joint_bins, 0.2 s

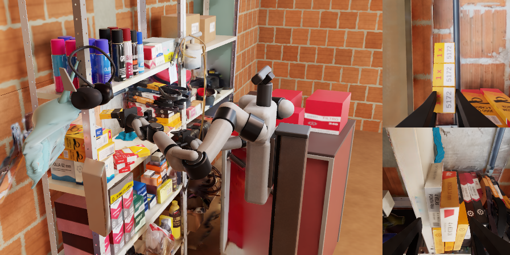R joints 6 50 -31 -132 -60 57 4, 537 -236 34, 97 -24 -1, 2 0 100, 52. L joints -26 61 -22 -131 -28 16 -10, 621 135 258, 91 -42 -1, -1 0 -100, 20. Torso joints 684. Base. Camera -293 1606 825, 35 -87 -34, -93 -37 0

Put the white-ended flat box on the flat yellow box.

128 128 128 128 128 128 128 151 128 128 128 128 128 128 128 22 128 128 128 128
